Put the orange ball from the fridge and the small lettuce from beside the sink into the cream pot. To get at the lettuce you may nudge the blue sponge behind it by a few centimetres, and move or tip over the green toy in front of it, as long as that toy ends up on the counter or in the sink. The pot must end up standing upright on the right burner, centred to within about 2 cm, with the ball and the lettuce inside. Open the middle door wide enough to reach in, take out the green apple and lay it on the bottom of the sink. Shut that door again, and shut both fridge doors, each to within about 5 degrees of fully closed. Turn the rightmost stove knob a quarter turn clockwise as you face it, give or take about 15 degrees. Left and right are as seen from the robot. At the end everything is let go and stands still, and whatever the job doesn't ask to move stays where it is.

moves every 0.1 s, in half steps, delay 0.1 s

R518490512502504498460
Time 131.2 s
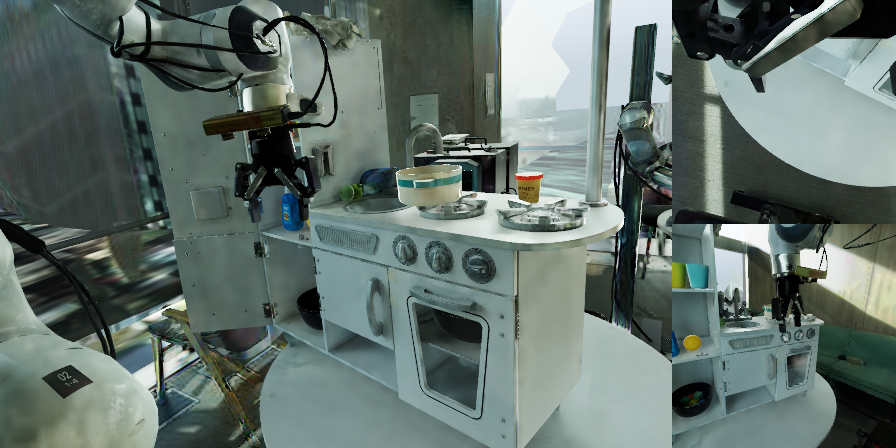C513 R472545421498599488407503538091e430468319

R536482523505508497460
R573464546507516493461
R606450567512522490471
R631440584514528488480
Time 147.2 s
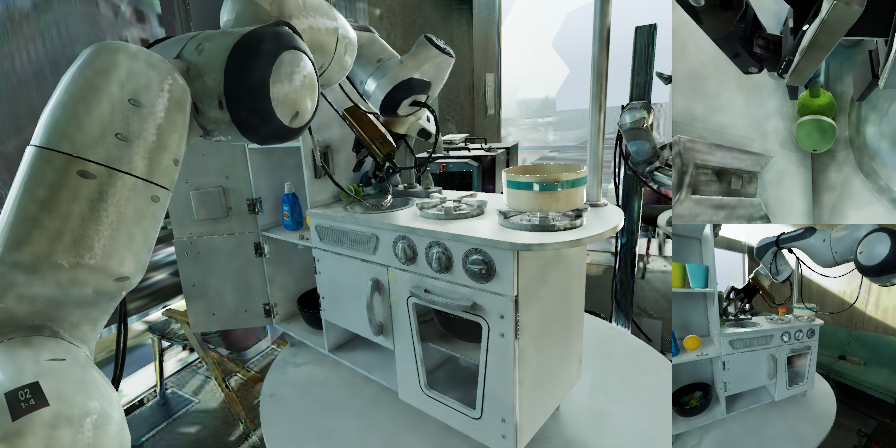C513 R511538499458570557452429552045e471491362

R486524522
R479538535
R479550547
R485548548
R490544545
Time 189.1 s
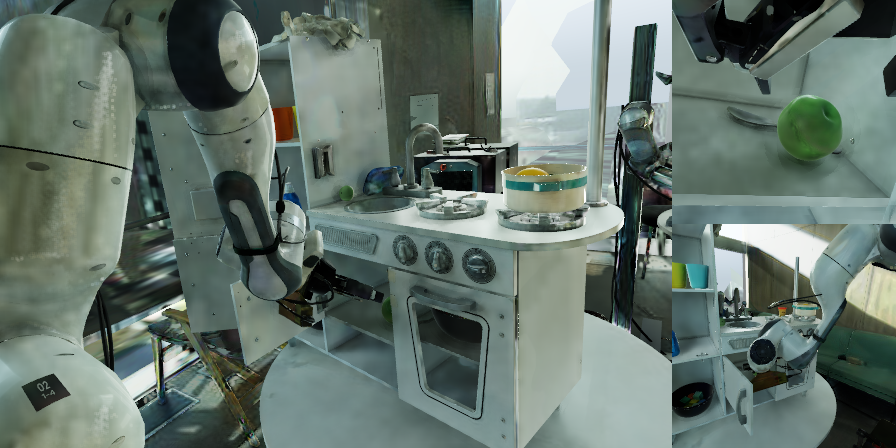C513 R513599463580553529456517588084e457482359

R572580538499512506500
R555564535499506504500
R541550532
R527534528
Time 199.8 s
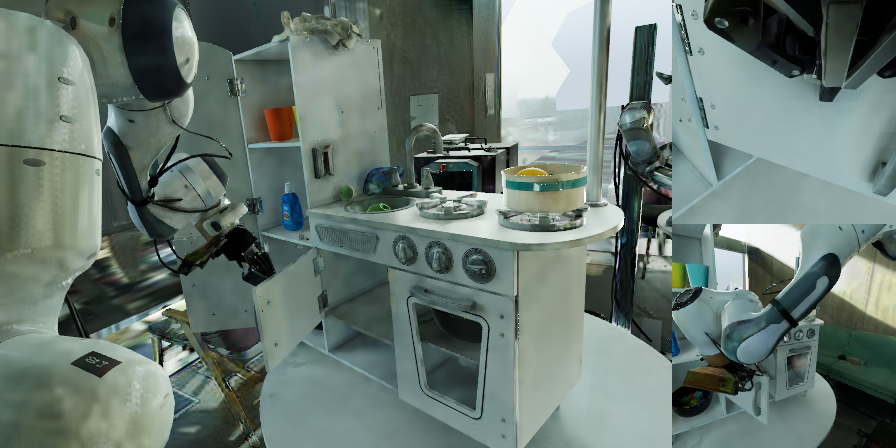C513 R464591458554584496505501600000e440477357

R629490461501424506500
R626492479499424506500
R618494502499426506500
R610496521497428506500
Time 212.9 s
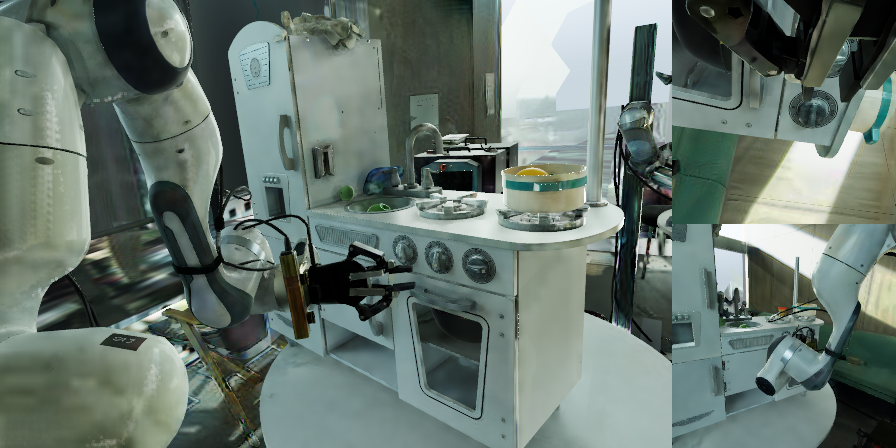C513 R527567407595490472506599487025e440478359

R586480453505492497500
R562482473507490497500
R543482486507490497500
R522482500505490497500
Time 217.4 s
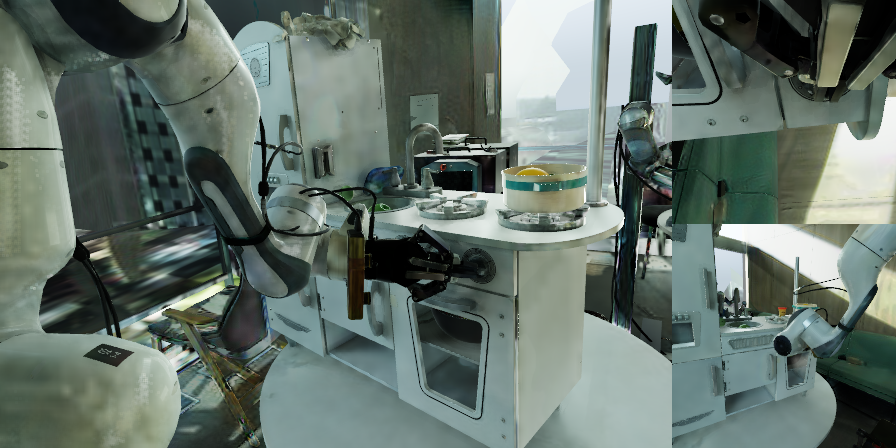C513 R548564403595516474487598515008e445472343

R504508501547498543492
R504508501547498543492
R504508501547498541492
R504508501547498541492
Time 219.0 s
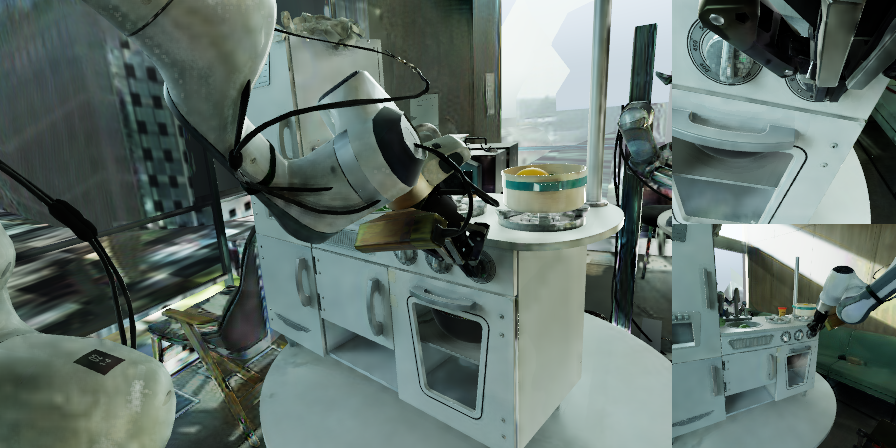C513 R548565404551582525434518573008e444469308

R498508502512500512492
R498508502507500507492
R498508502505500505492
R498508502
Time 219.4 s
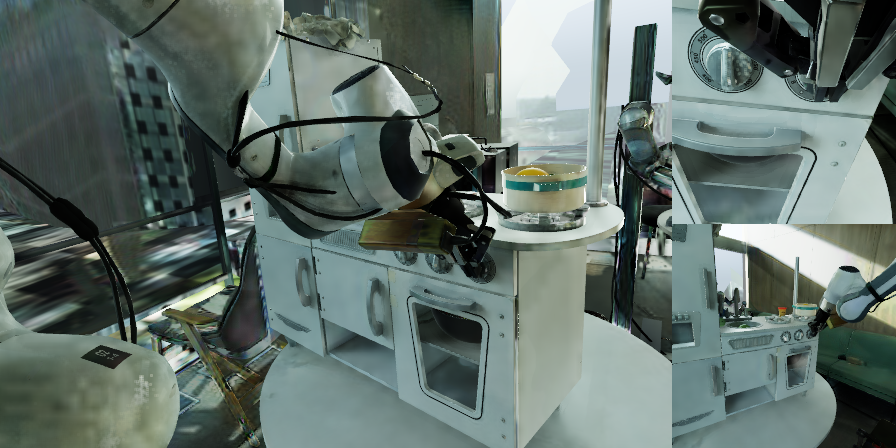C513 R548565404546583530433510574008e446470306

R498508502
R498508502
R498508502
R498508502
R496506499501502504522
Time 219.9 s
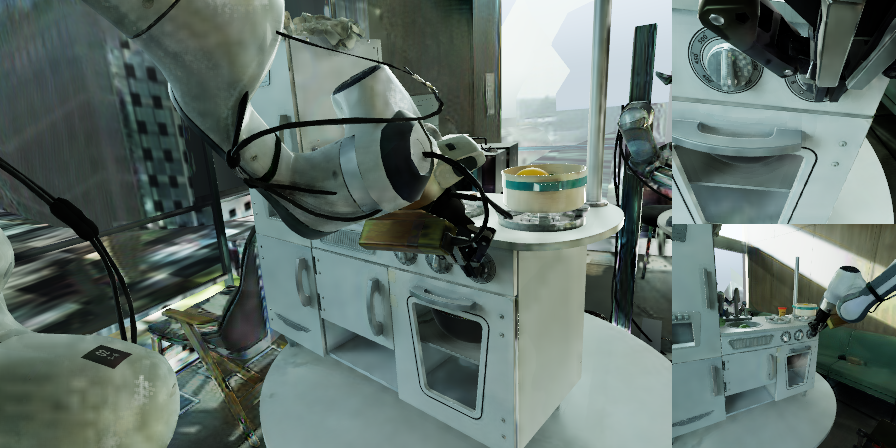C513 R548565404546583531433510574008e446470306

R493506497501502504522
R485502491501502504522
R478500490501500504513
R447494478
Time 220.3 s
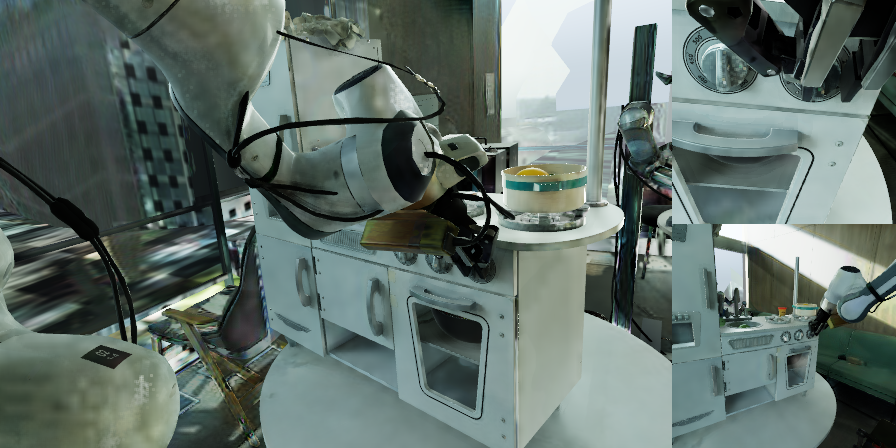C513 R548565403546583531434509574028e445470305

R419492464501502506500
R387488475499510514540
R366484489498518522540
R365480505497522526540
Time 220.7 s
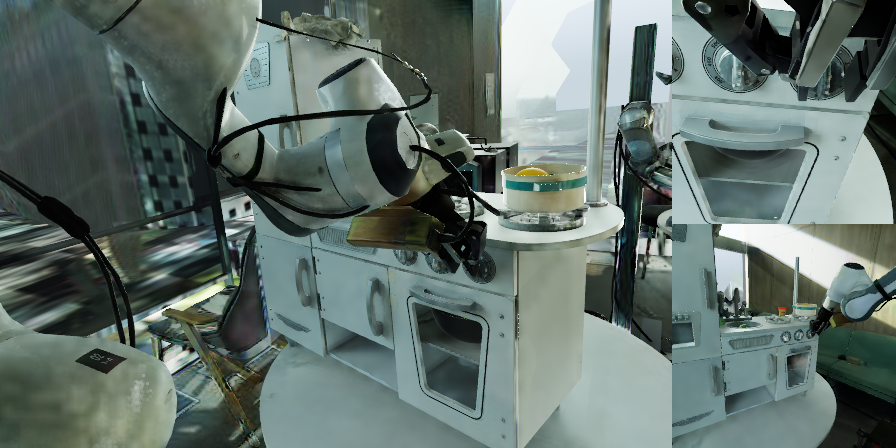C513 R542562402546583531434508575037e442470300

R373484515499524528540
R394492513497522526540
R413502508498520522532
R439508501497514518523
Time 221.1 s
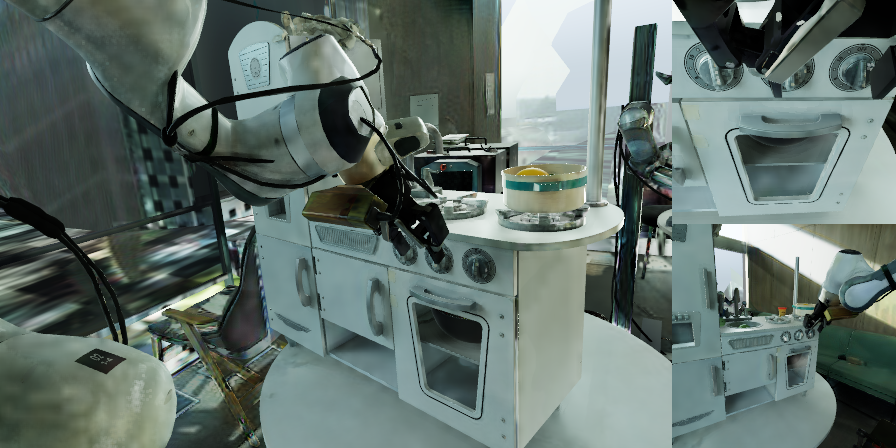C513 R527558406541587528440503580073e438472294

R458510494497510514514
R469512490498508512505
R471512491496508509500
R471512491496508509500
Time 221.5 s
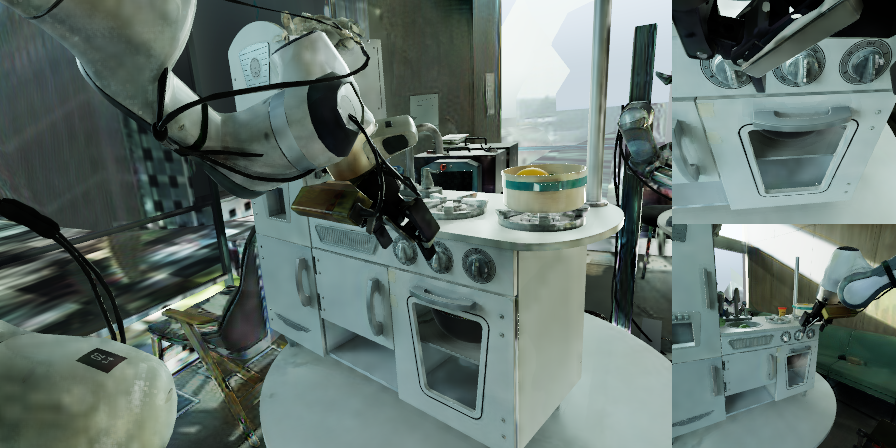C513 R524557407539588527441501581091e437472293

R473512491496508509500
R475510493499506508500
R483506495
R489504496
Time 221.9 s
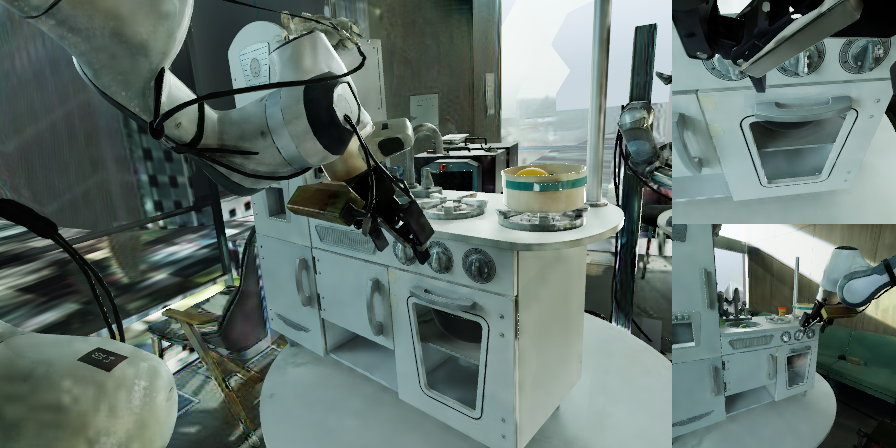C513 R522558406537590525444500583091e437472293

R494504497
R496504497
R498504498
hold
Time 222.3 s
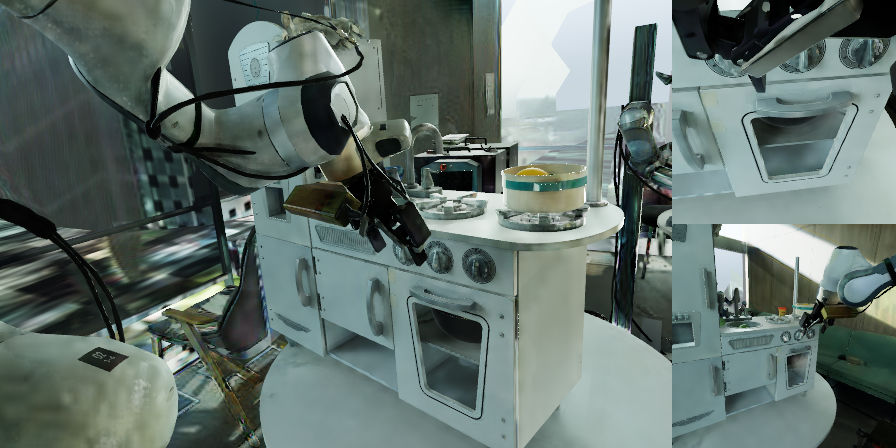C513 R521558405536590524445500583091e437472292

hold
hold
hold
hold
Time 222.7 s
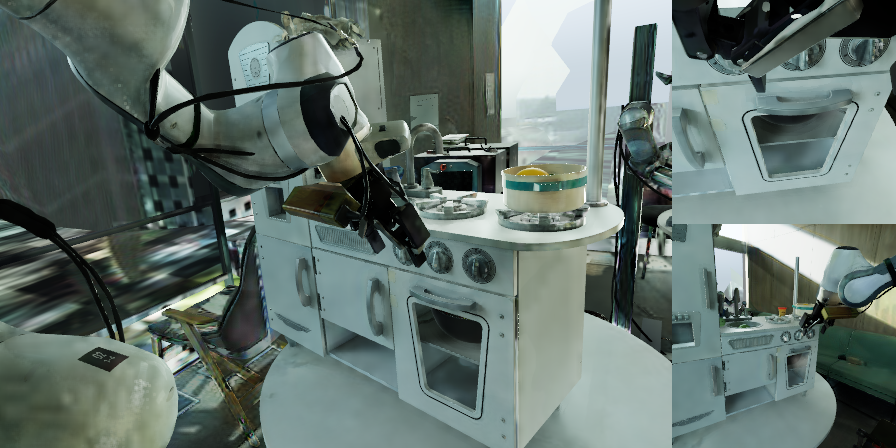C513 R520559405536590524444500583091e437472292

hold
hold
hold
hold
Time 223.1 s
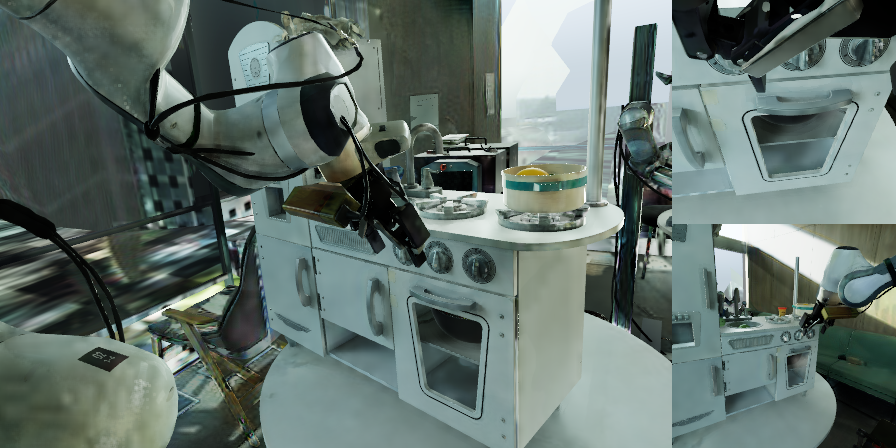C513 R520559405536590524444500583091e437472292

hold
hold
hold
hold
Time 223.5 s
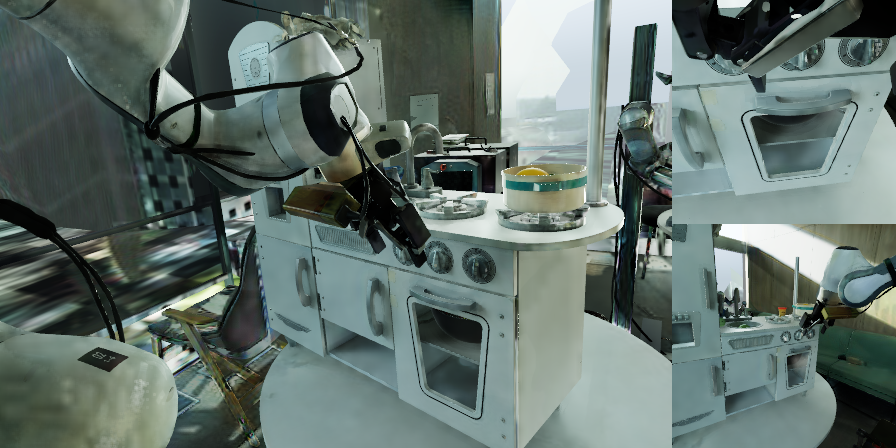C513 R521559405536590524445500583091e437472292

hold
hold
hold
hold
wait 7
done
